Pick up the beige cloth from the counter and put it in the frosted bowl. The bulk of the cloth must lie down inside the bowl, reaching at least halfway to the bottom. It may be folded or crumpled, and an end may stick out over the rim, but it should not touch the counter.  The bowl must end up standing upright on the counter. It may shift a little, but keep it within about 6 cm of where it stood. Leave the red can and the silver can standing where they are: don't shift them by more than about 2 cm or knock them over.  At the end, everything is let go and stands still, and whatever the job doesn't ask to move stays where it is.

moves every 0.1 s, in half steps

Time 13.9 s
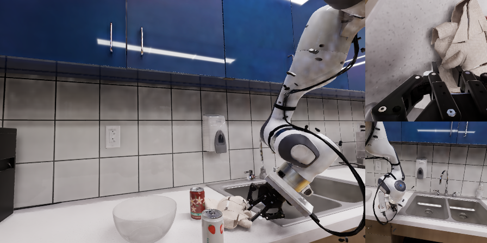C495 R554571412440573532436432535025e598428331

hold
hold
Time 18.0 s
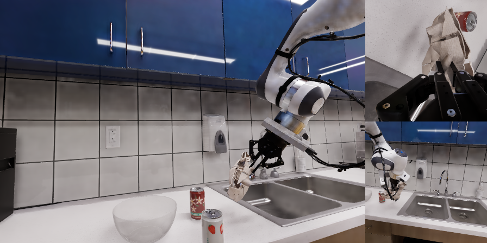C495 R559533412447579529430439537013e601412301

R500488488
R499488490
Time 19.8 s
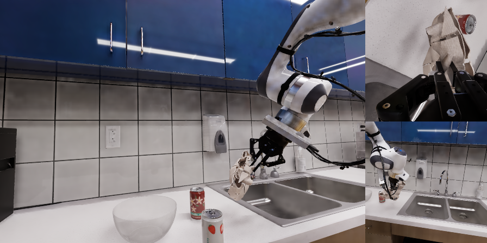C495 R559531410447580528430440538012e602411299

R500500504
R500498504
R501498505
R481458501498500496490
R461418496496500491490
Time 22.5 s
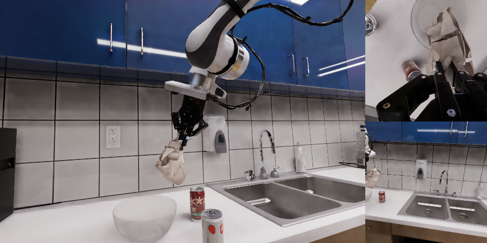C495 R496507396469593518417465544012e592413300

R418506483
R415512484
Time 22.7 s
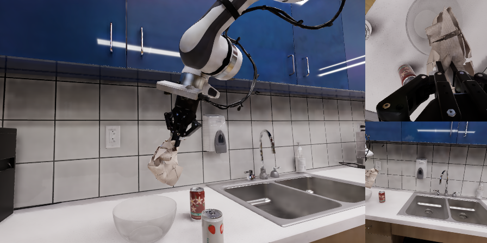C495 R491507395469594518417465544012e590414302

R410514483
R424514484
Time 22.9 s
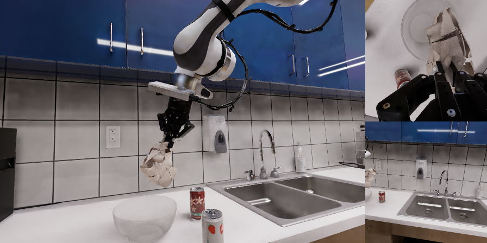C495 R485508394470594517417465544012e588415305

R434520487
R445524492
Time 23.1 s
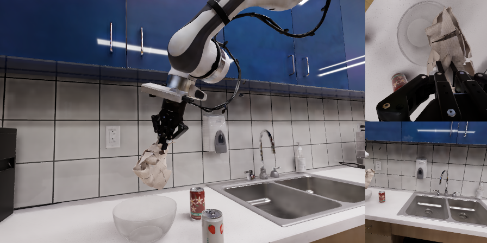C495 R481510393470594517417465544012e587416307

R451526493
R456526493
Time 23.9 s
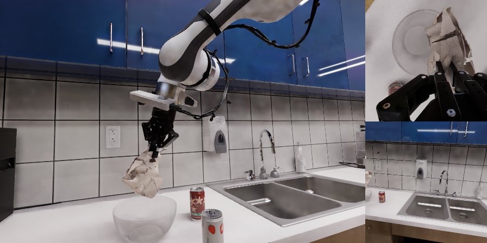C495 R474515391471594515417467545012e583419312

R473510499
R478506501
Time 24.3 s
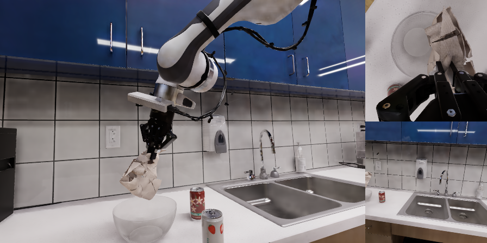C495 R473516391471594515417467545012e582420313

R485500503
R486500501
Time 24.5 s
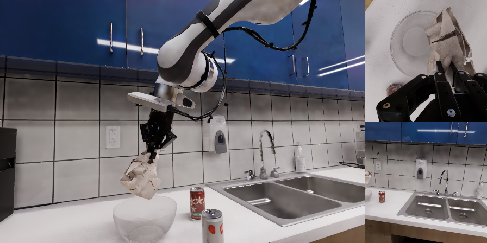C495 R473516391471594515417467545012e582420313

R487502499
R491502500
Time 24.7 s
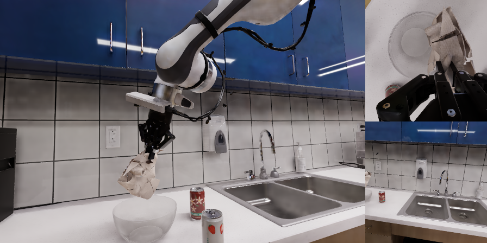C495 R471516391470594516417466544012e581420313

R495500501
hold
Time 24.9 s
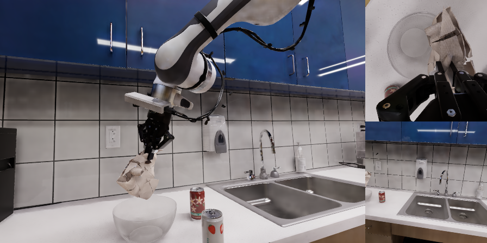C495 R471516391470594516417466544012e581420313

hold
hold
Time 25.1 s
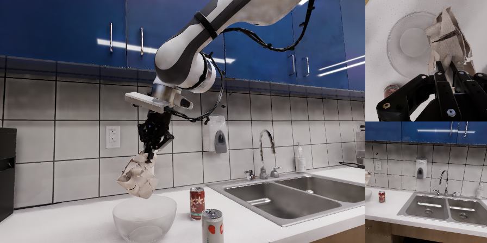C495 R471516391470594517417466544012e581420313

hold
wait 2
R501530494
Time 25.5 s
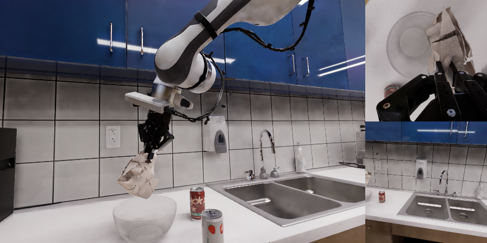C495 R471516391470594517417466544012e581421313

R500560491
R500568491
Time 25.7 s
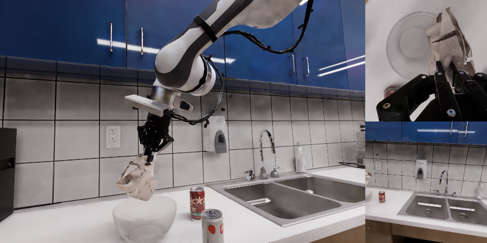C495 R470520391470594516417466544012e580421314

R501584487
R503590486
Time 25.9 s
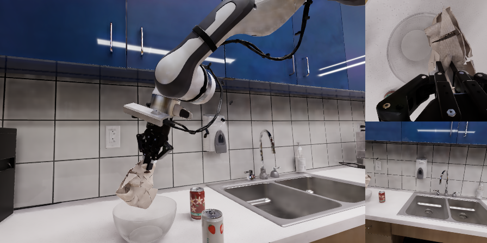C495 R470526391470594516417466544012e579423316

R503576486
R506580485
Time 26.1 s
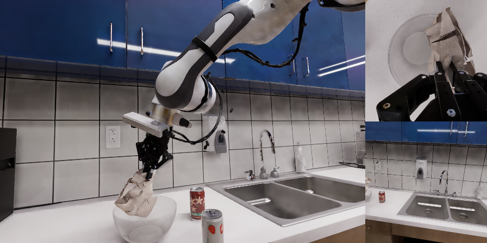C495 R470532390470594516417466544012e577425318

R506582485
R508570486
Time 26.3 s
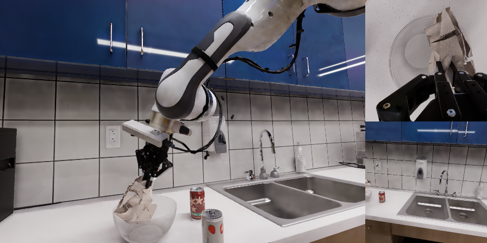C495 R470538389470594516417466544012e576426319

R513566485
R518558485
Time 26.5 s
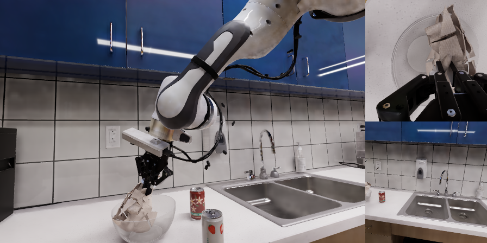C495 R470543388470594516417466544012e574428321

R521552484
R521542484
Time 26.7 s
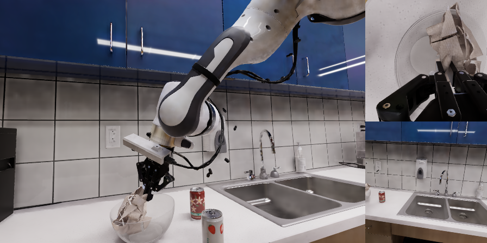C495 R471547388470594516417466544012e574429322

R520534486
R520528486
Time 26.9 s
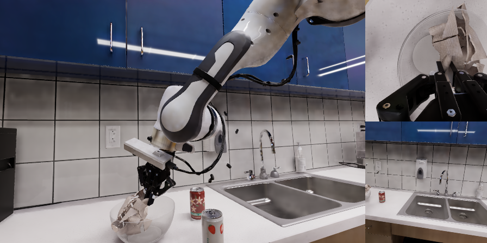C495 R472550387470594516417466544012e573429322

R519524488
R519522488
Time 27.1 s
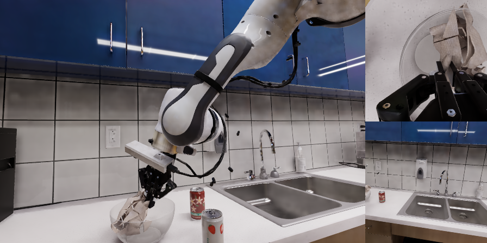C495 R472551387470594516417466544012e573430322

R517520487
R517520487
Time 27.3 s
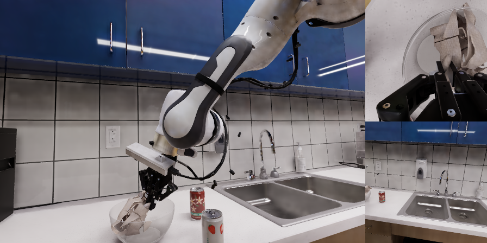C495 R473552387470594516417466544012e573430323

R517518487
R514514487
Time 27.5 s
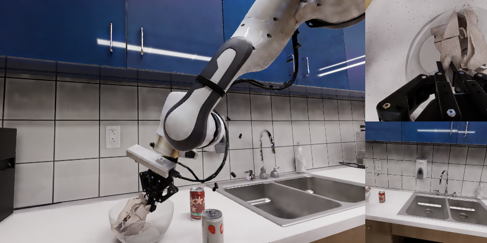C495 R473554386470594516417466544012e573430323

R512508491
R509504492
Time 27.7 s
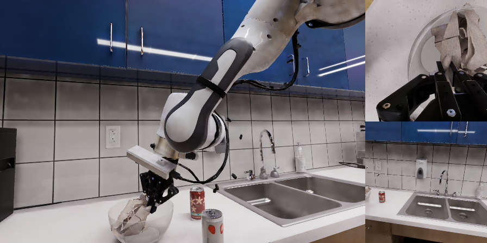C495 R474554386470594516417466544012e573430323

R509502492
R509502492
R511502493
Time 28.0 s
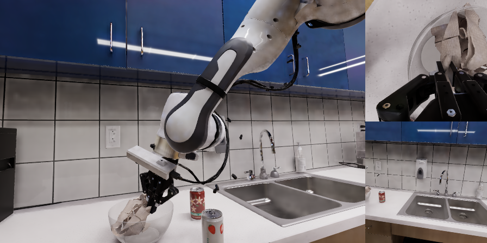C495 R474554386470594516417466544012e573430323

R510502494
R508500493
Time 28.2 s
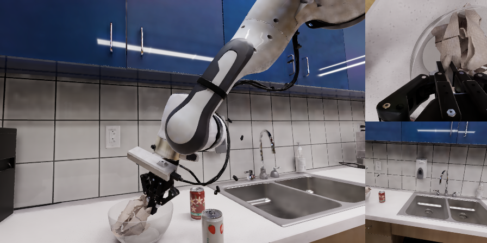C495 R474555386470594516417466544012e573430323

R506496497
R505494496
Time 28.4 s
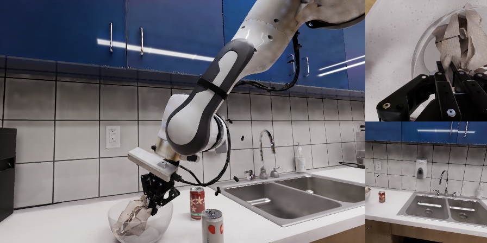C495 R474555385470594516417466544012e573430323

R504494498
R503494499
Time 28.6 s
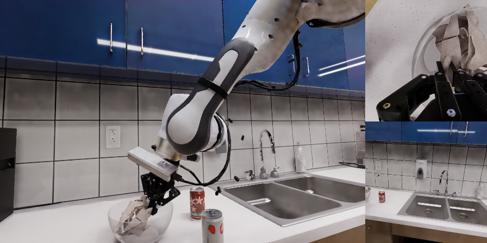C495 R475555385470594516417466544012e573430322

R503496499
R502496501
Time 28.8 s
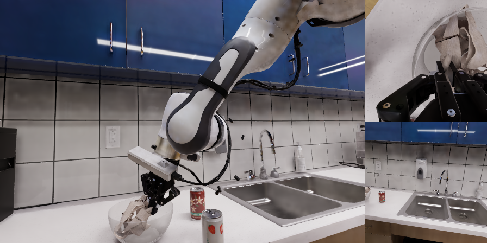C495 R475555385470594516417466544011e573430322

hold
hold
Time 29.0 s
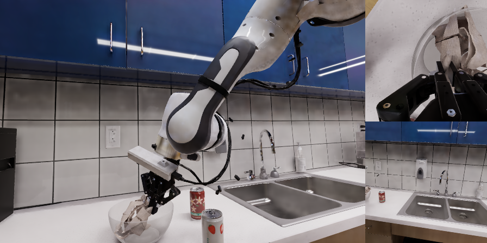C495 R475554385470594517417466544011e573429322

hold
hold
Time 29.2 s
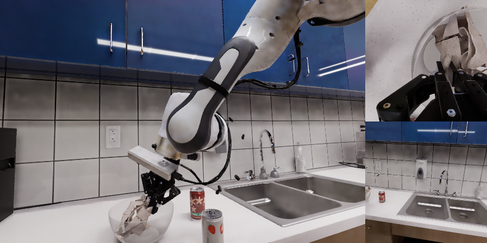C495 R475554385470594517417466544011e573429322

hold
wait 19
R499500502498500499524
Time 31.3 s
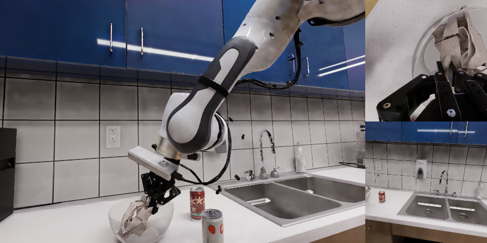C495 R475554385470594516417466544011e573429322

R499500502498500499524
R499500502499500502524
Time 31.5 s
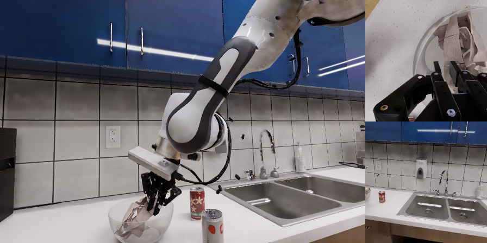C495 R475555385471594516417467544024e573429322

R496498502499500502516
R496498502499500502507
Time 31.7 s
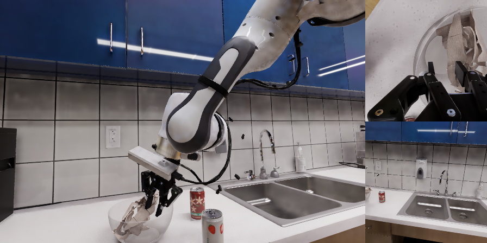C495 R475555385471594516417466545036e573429322

R496498502
hold
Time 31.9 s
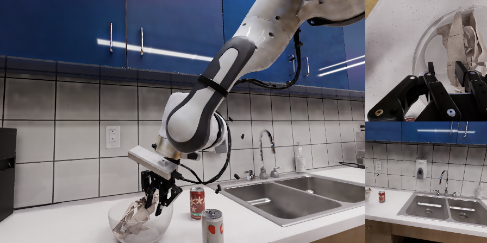C495 R475554385470594516417466545036e573429322

hold
hold
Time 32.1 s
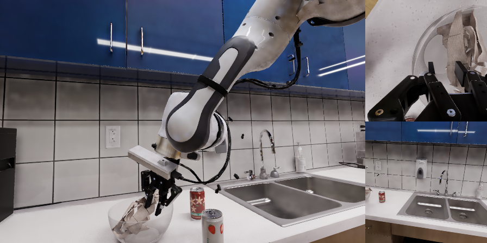C495 R475554385470594516418466545035e573429322

hold
hold
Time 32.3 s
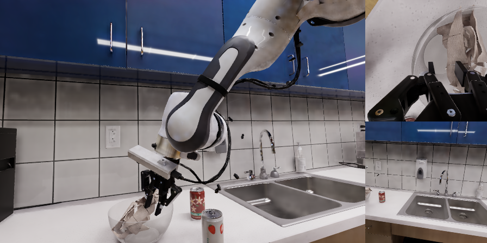C495 R475554385470594516418466545035e573429322

hold
R509478496500498500540
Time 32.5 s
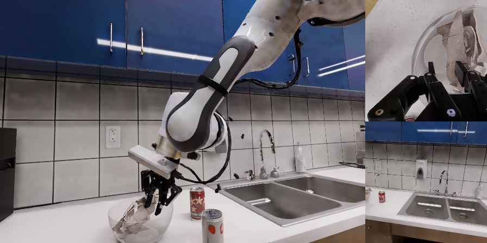C495 R475554385470594516418466545037e573429322

R518452489500498500540
R533410479501500498540
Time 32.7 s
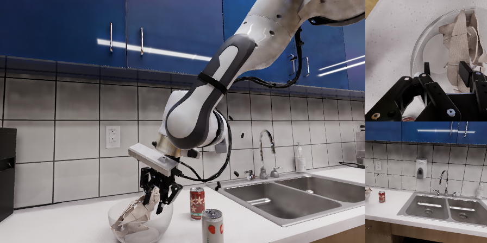C495 R475551385469594515418466545051e575428321

R547374470501500498540
R561354454502500497531
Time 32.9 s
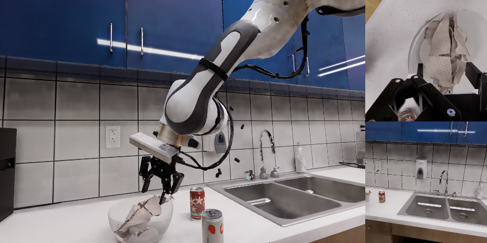C495 R476543384469594515418465545068e578424318

R569348443502500497522
R563392451505500496514
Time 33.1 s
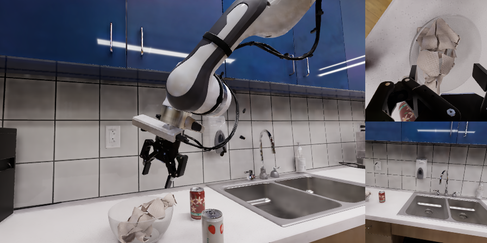C495 R478531381468594514418465545084e582419310

R552440465505500496505
R540482479
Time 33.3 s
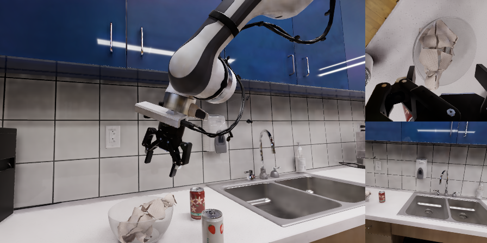C495 R481526379469594516417465545087e585416305

R528504491
R520508498
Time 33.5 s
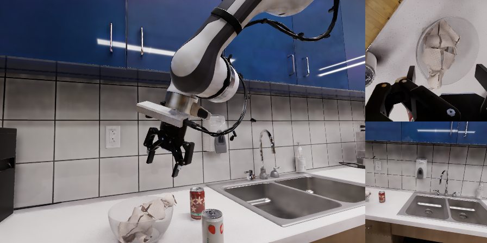C495 R482526378470594516417466545087e586415304

R514504499
R510500499
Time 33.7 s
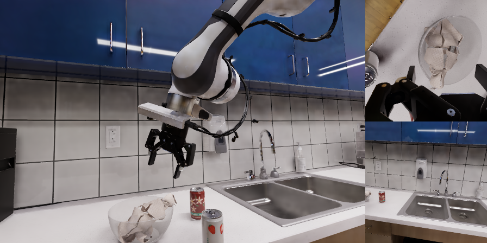C495 R483527378470594515417467545087e586415304

R505496499
R503494499
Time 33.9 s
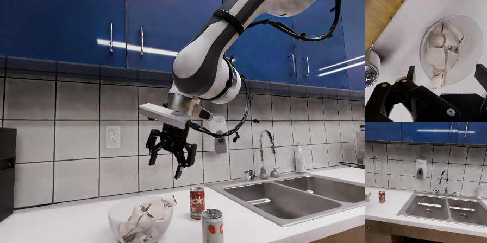C495 R484527378471594515417467545087e586415303

R500494500
R499496502
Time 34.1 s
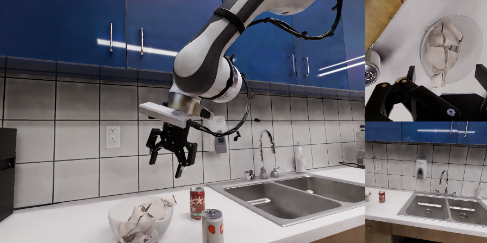C495 R484526378471594516417467545087e586415303

hold
R496502502
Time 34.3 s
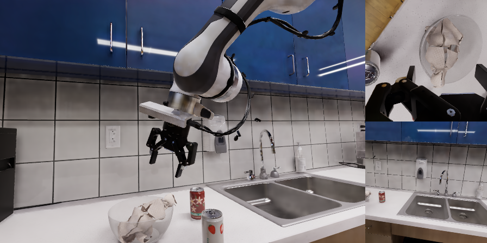C495 R484526378470594516417466545087e587415302

R496502502
R496502502
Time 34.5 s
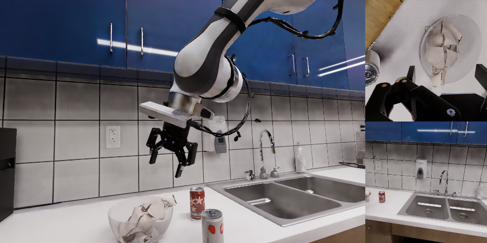C495 R484526378470594516417466545087e587415302

R496502502
hold
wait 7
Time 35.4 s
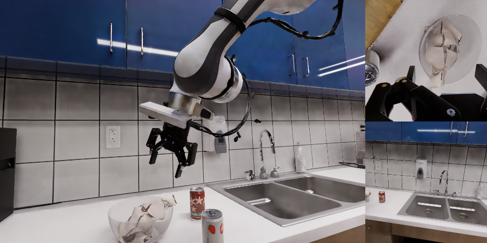C495 R484526378470594516417466545087e586415303

hold
hold
